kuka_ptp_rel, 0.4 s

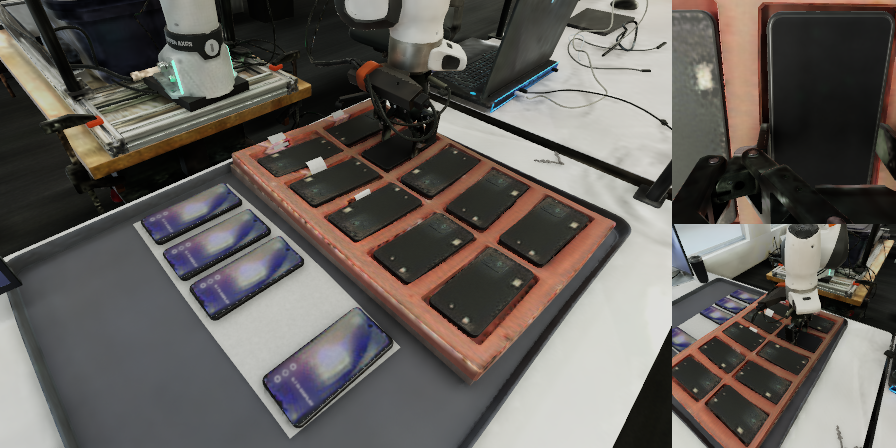R joints -6 25 17 -132 -17 157 -59, 506 116 38, 1 1 -100, -100 10 -1, 75. Camera 858 -480 466, -47 54 -69, 74 67 2

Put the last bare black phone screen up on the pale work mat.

PTP_REL {A1 -3.65, A2 -5.42, A3 3.34, A4 -1.30, A5 3.46, A6 -4.13, A7 -3.61}
GRIP(43.9)
